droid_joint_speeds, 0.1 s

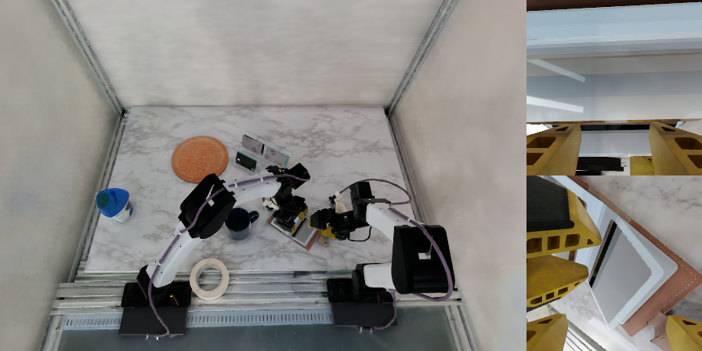R joints 2 77 29 -35 -42 11, 190 -190 43, 8 66 -75, -12 -74 -67, 63. L joints -53 135 102 -48 28 -107, 219 -132 15, -30 -40 -87, 78 -62 2, 43. Camera -160 16 970, 51 -3 -86, -2 -100 2

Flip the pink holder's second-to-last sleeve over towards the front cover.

[0.11, 0.04, 0.02, 0.14, 0.01, 0.15, 0.31, 0.00, 0.00, 0.00, 0.00, 0.00, 0.00, 0.54]
